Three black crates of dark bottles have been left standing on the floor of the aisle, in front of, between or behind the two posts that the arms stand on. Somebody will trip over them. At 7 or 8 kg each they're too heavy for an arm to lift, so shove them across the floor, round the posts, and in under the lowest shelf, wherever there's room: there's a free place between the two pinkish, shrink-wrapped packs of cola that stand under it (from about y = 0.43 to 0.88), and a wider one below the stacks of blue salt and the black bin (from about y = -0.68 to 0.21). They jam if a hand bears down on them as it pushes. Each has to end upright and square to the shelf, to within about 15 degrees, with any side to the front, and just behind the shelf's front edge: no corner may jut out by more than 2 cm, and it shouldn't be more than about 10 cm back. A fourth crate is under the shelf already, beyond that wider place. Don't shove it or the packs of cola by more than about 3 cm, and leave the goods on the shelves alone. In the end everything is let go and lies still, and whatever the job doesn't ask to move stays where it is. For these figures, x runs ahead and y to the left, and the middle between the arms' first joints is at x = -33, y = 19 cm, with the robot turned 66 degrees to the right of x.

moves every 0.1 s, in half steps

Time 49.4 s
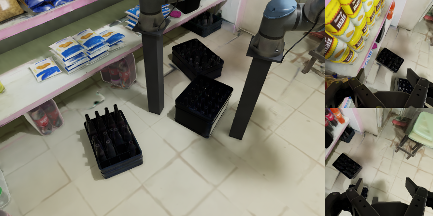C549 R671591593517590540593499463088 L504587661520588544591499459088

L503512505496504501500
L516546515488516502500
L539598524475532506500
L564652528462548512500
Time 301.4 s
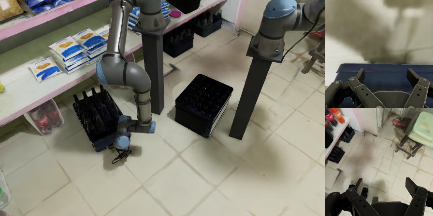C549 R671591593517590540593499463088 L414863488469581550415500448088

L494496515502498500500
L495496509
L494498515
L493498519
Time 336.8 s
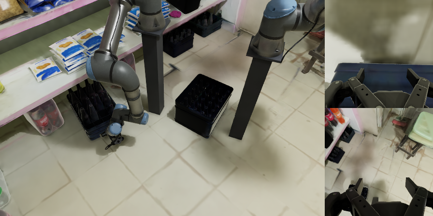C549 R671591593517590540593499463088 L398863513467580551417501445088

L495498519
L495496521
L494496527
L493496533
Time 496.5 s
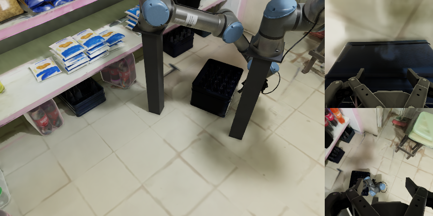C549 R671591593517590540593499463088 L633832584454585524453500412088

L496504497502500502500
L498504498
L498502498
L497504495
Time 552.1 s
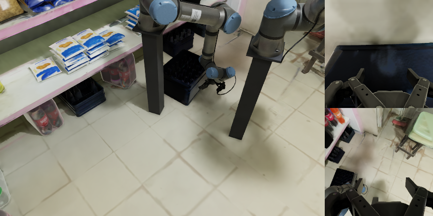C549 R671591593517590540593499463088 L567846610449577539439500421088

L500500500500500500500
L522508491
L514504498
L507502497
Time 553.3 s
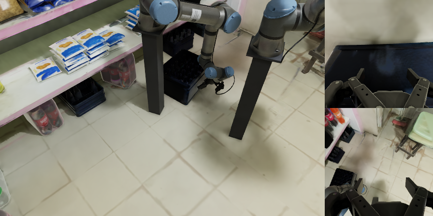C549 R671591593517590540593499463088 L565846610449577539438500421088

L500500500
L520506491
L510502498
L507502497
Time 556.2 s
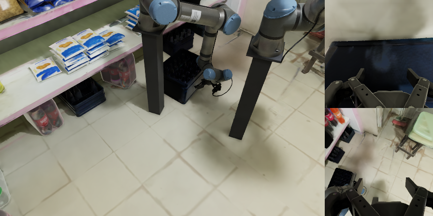C549 R671591593517590540593499463088 L559844610446571545437500423088

L500500500
L515506492
L512504500
L516508504
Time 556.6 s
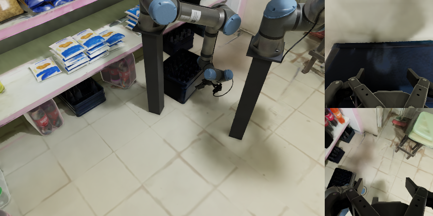C549 R671591593517590540593499463088 L561845610446571544437500423088

L514512512
L516512515
L500504510
L489498506
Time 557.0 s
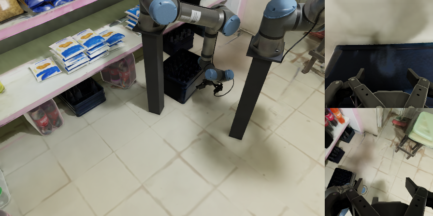C549 R671591593517590540593499463088 L562846611445571544437500423088

L483494507502502500500
L484494510
L484494510500504500500
L483494507
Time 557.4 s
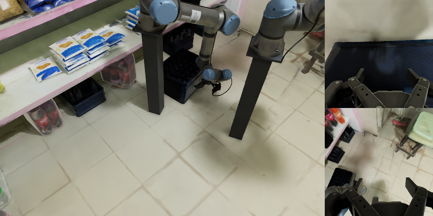C549 R671591593517590540593499463088 L560846612446571545436501423088

L500500500500500500500
L500500500
L509502495
L510500502
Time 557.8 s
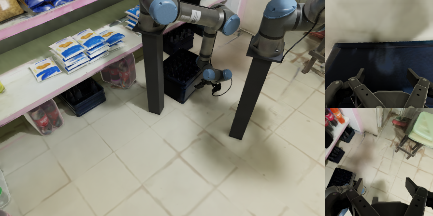C549 R671591593517590540593499463088 L560846612446571545436501423088

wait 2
L493498503500500502500
L487496504
L483494507
L485492508502502500500
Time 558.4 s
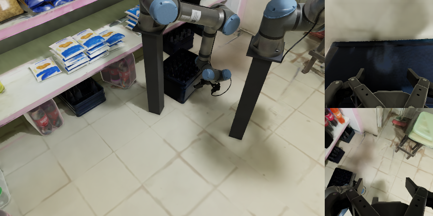C549 R671591593517590540593499463088 L558845612446571545436500423088

L482492509
L478490511
L474492512500504502500
L500500500500500500500
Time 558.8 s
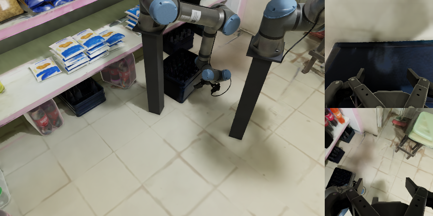C549 R671591593517590540593499463088 L557844612447571546435500424088

L500500500
L520504487
L519502497
hold
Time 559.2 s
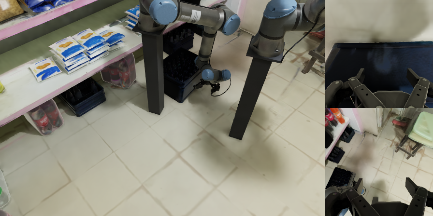C549 R671591593517590540593499463088 L558845611446571546435500424088

L497496504
L491494507
L485492508500502502500
L487494508
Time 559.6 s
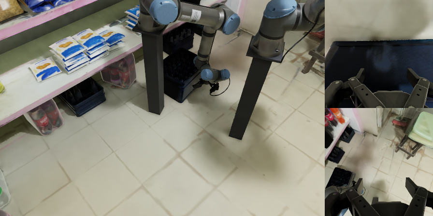C549 R671591593517590540593499463088 L556844612446571546435500424088

L487494508
L485494508500502498500
L483492507
L500500500
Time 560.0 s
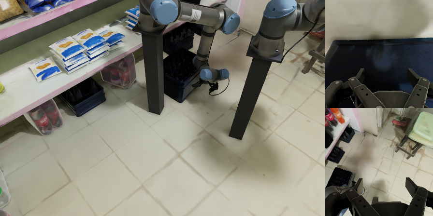C549 R671591593517590540593499463088 L555843613447571547434500425088

L500500500
L519508493
L515506496
L498500500
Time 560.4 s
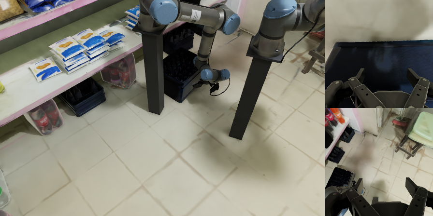C549 R671591593517590540593499463088 L557844612447571547434501425088

L485496504
L481494507
L484494510
L484492510500502502500
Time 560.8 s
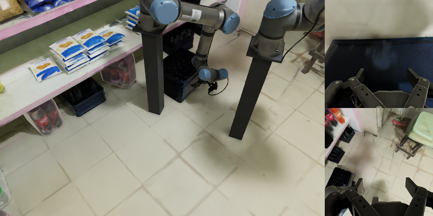C549 R671591593517590540593499463088 L554843613447571547434500425088

L484492510
L478490511
L478490513
L482494509
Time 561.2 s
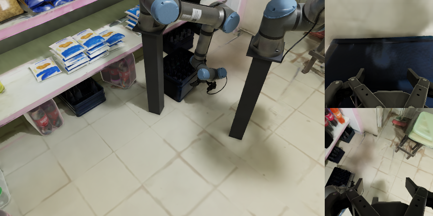C549 R671591593517590540593499463088 L552842614448571547433500426088

L500500500500500500500
L500500500
L520506491
L515504494
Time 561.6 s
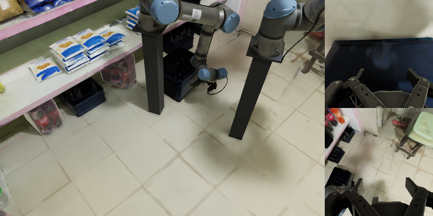C549 R671591593517590540593499463088 L553843613448571547433500425088

L509502497
hold
L507510505
L513518510
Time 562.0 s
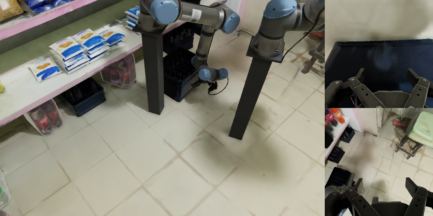C549 R671591593517590540593499463088 L555844614448571547433500425088

L516526515
L508520511
L497508508502502502500
L485498506
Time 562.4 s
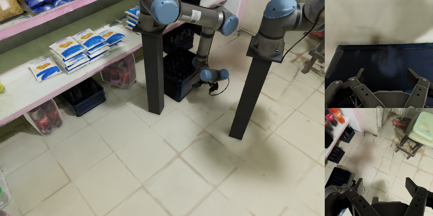C549 R671591593517590540593499463088 L556846616448571548433500426088

L481494507
L481494507
L481494507500502500500
L481494507
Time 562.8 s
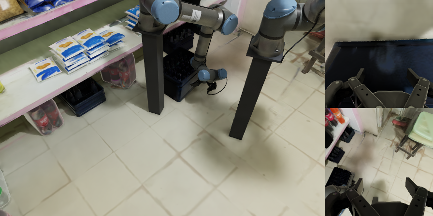C549 R671591593517590540593499463088 L553845616448571548432501426088

L482492509500504500500
L476492510
L500500500500500500500
L500500500
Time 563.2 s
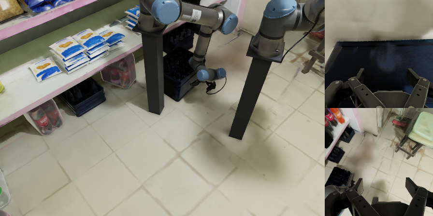C549 R671591593517590540593499463088 L553845616449571548432501427088

L513506492
L509504497
L505504497
L491500503
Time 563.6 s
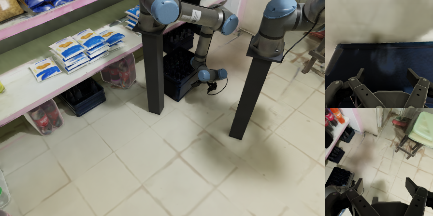C549 R671591593517590540593499463088 L554845616449571548432501427088

L487496506500500502500
L481494507
L481492507
L484492510500502500500
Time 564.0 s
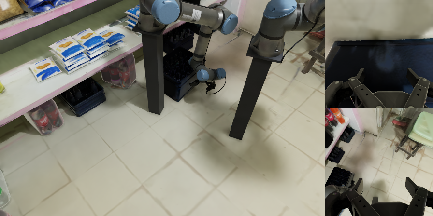C549 R671591593517590540593499463088 L551844617448571548432500427088

L484492510
L480490511500504502500
L478490513
L500500500500500500500
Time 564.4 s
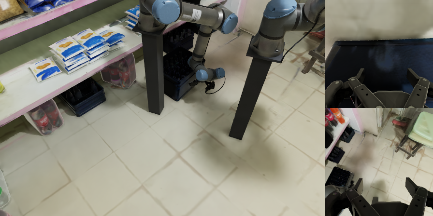C549 R671591593517590540593499463088 L550844617449571548431500427088

L500500500
L519510485
L507504493
L507504497
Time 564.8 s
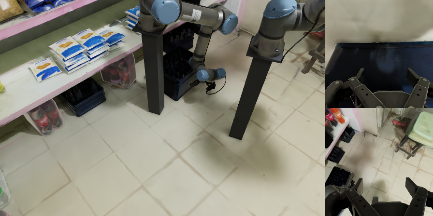C549 R671591593517590540593499463088 L552844616449571548432501427088

L491498503
L487496506500502502500
L481494507
L483494507
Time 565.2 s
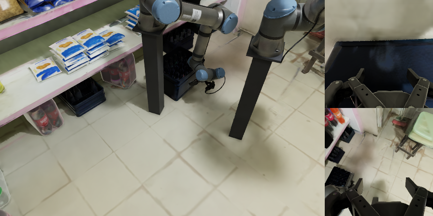C549 R671591593517590540593499463088 L550844617449571549431500428088

L481494507
L481492507500502500500
L480492509
L500500500
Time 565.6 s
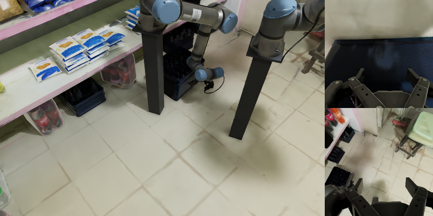C549 R671591593517590540593499463088 L549843618449571549431500428088

L500500500
L511506492
L508504499
L505504497
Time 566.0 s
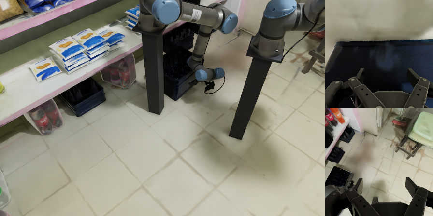C549 R671591593517590540593499463088 L550843617450571549430500428088

hold
L491498503
L485496506
L481494507
L483492507
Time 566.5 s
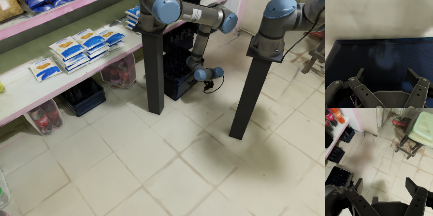C549 R671591593517590540593499463088 L548843618450571549430500428088

L483492507
L482492509500502502500
L480490513
L480490513
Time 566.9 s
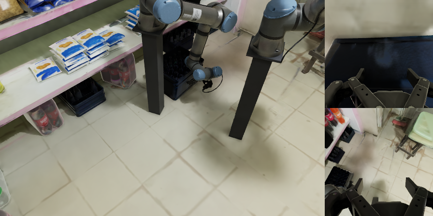C549 R671591593517590540593499463088 L546842619450571549430500429088

L482492511
L500500500
L500500500500500500500
L514508486
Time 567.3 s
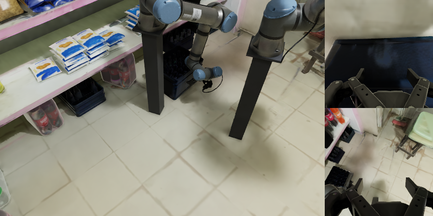C549 R671591593517590540593499463088 L546842619450571549430500429088

L505504493
L507502497
L506510503
L509522505
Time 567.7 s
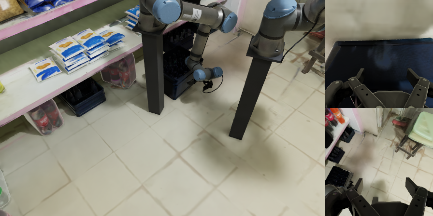C549 R671591593517590540593499463088 L547843618450571549430500429088

L513530508
L507524505502500500500
L497510506
L489498506
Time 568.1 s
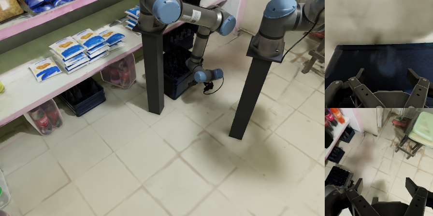C549 R671591593517590540593499463088 L549846619450571550430500429088

L482492509500502500500
L484492510
L484492512
L483492507500502502500
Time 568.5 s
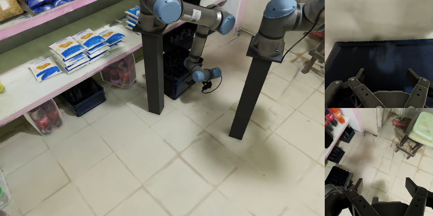C549 R671591593517590540593499463088 L546845620451571550429500429088

L482492509
L500500500500500500500
L500500500
L513506494
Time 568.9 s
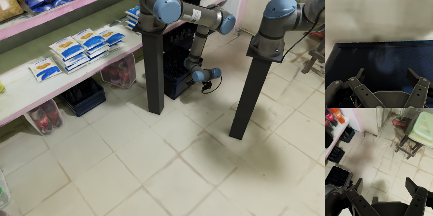C549 R671591593517590540593499463088 L546845620451571550429500429088

L508504501
L505504497
L493498503
L487494506500502502500
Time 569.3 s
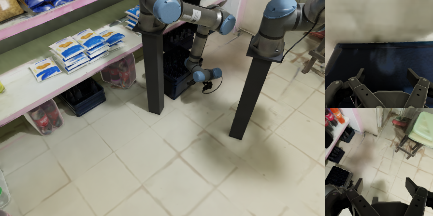C549 R671591593517590540593499463088 L547845620451571550429500429088

L483492507
L484492510
L484494510
L482492511500502500500
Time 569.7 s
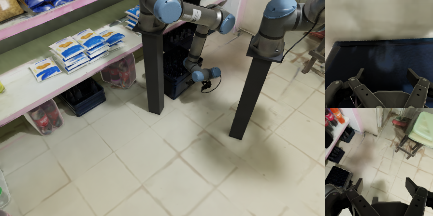C549 R671591593517590540593499463088 L545844621451571550428500430088

L500500500
L500500500
L511506492
L508504499
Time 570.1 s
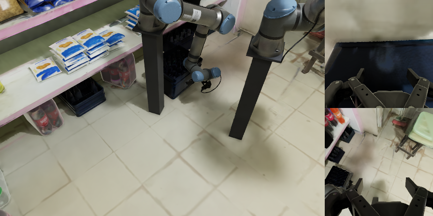C549 R671591593517590540593499463088 L546844620451571551428500431088

L505504495
L493498503
L487494506
L482492509
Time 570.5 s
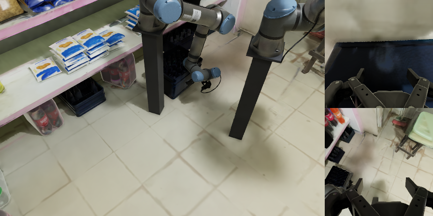C549 R671591593517590540593499463088 L545844621451571551428500431088

L484492510
L486492510
L484492510
L480490513
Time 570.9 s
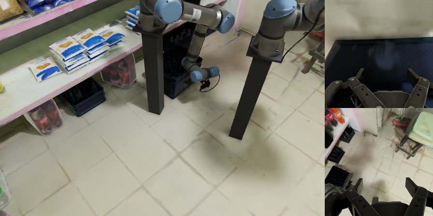C549 R671591593517590540593499463088 L543843622452572550428500431088

L479490515502502502500
L500500500500500500500
L500500500
L519510485
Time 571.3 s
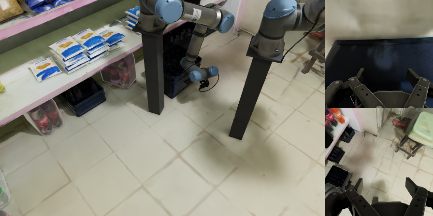C549 R671591593517590540593499463088 L542843622452571550428500431088

L517508493
L509502497
L497496504502502500500
L491494509
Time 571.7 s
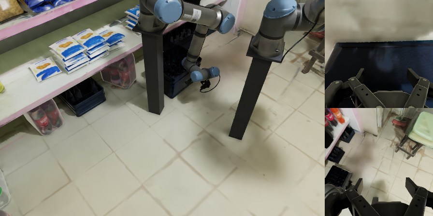C549 R671591593517590540593499463088 L544843621452571551428500431088

L486490510
L482492509
L484492510502502502500
L486492512
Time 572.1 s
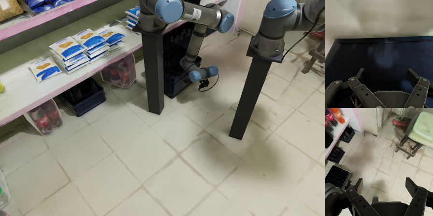C549 R671591593517590540593499463088 L541842623452571552427500431088

L484492510
L500500500500500500500
L500500500
L511508492
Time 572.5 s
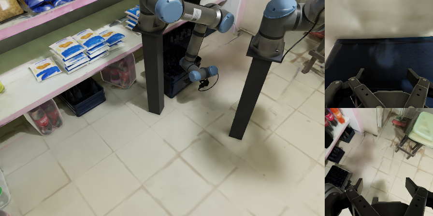C549 R671591593517590540593499463088 L541842623452571552427501432088

L505506491
L507502497
L502512500
L506522501
